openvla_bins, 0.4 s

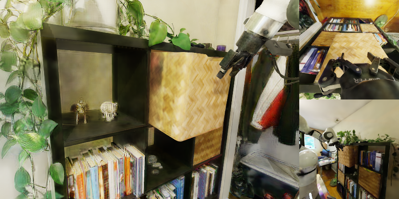R 285 -84 604, -31 74 59, -80 13 -59, 88. Camera 257, 3 -98 -19

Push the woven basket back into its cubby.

124 133 134 127 127 129 255
